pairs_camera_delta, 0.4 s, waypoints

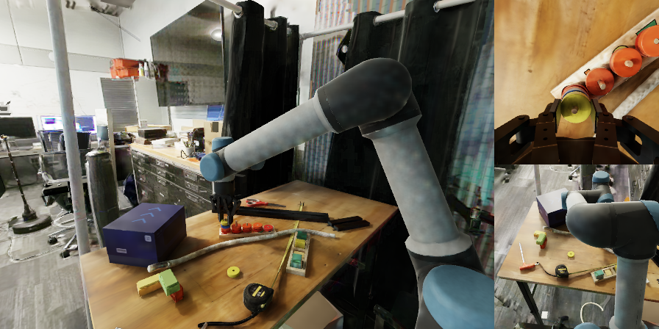R -81 203 832, 1 97 24, 83 12 -55, 33. Camera 461, -1 -97 -24

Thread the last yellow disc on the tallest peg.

position x=+5 y=-20 z=-31 rotation rx=-0.1 ry=-0.1 rz=+0.4 grip=+14
